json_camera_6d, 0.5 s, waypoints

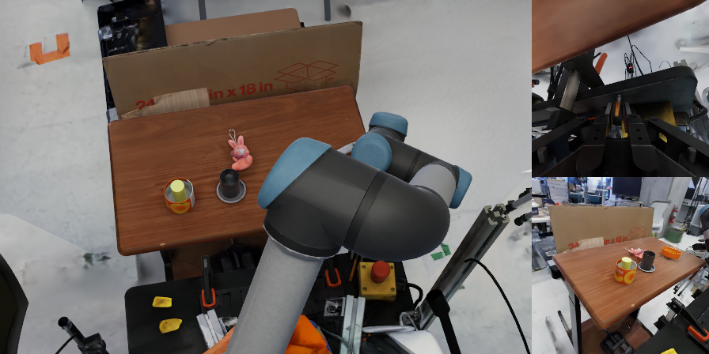R 198 160 1464, -18 94 30, 97 22 -13, 15. Camera 1364, 0 -48 -88
{"arm": {"position": [0.198, 0.160, 1.464], "rotation": [0.188, -0.269, 0.945, 0.966, 0.225, -0.128], "gripper": 0.015}}

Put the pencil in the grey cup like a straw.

{"arm": {"position": [0.198, 0.162, 1.466], "rotation": [0.186, -0.271, 0.945, 0.967, 0.223, -0.126], "gripper": 0.014}}
